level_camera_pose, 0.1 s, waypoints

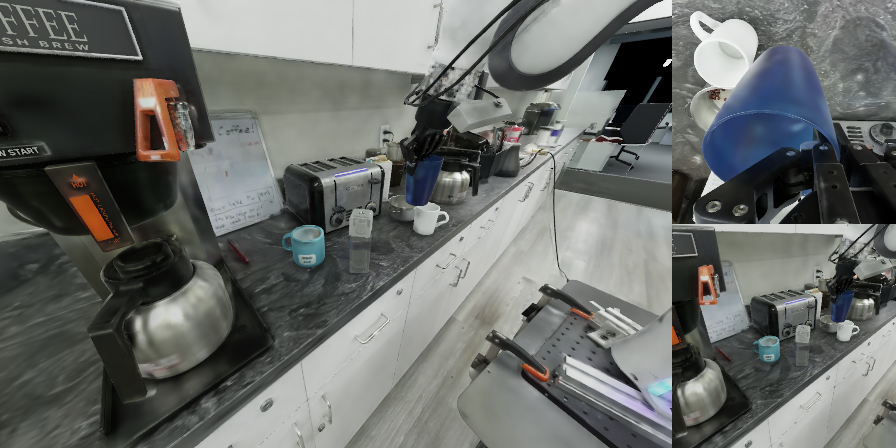R 185 145 532, -11 94 34, -85 9 -51, 7. Camera 368, -1 49 87, 100 2 0
R546536383489594534415509449007

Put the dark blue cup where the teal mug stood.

R542551379488594533415507448000
